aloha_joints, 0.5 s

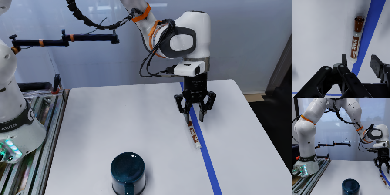R joints 48 38 -40 -120 0 146 100, 572 9 74, 1 -40 -92, 100 5 -1, 46. Camera 357 -480 650, 7 73 -68, 100 -10 0
[0.845, 0.658, -0.705, -2.096, 0.003, 2.547, 1.754, 0.53]

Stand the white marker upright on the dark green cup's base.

[0.721, 0.770, -0.606, -2.063, 0.047, 2.663, 1.717, 0.52]
